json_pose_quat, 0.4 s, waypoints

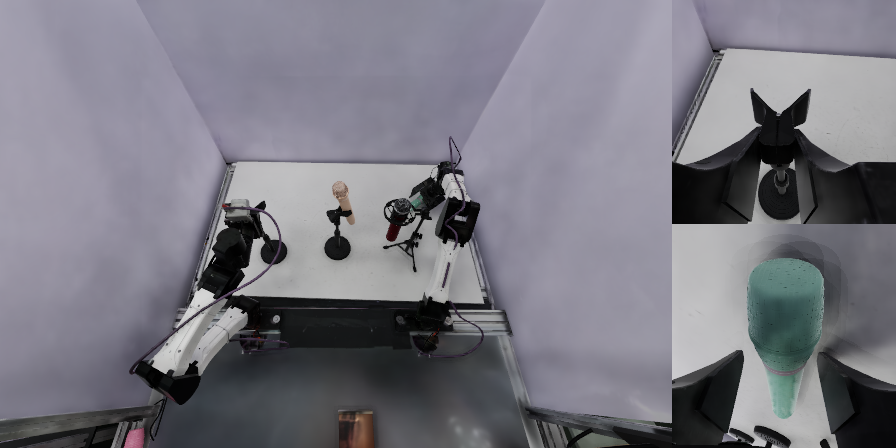R 517 -360 25, 30 17 -94, -76 -56 -34, 69. L 269 272 301, 99 6 -10, 6 -100 0, 25. Camera -168 -9 978, 51 2 -86, 1 -100 -1
{"right": {"position": [0.517, -0.360, 0.025], "rotation": [0.146, -0.877, 0.448, -0.095], "gripper": 0.069}, "left": {"position": [0.269, 0.272, 0.301], "rotation": [0.019, -0.742, -0.024, -0.670], "gripper": 0.025}}

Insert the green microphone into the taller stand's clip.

{"right": {"gripper": 0.029}, "left": {"position": [0.268, 0.272, 0.296], "rotation": [0.023, -0.748, -0.020, -0.663], "gripper": 0.000}}
